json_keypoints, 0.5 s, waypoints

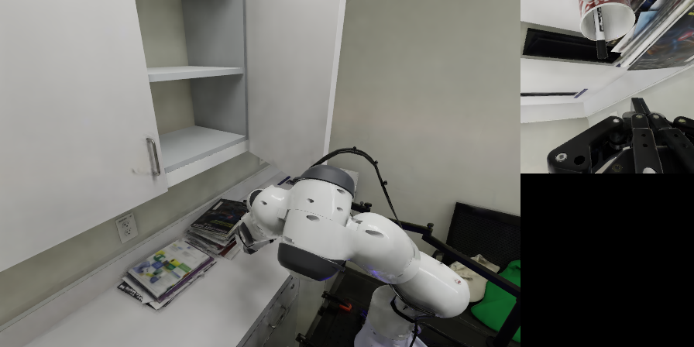R 589 -196 248, 49 -64 -59, 85 49 18, 0. Camera 25 597 866, 52 -75 -42, -82 -57 0
{"arm": {"points": [530.0, -118.9, 318.6, 580.6, -200.9, 246.5, 597.6, -191.1, 250.0]}}

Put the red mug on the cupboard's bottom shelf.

{"arm": {"points": [525.7, -154.1, 226.5, 544.4, -244.1, 145.1, 592.7, -226.6, 153.5]}}
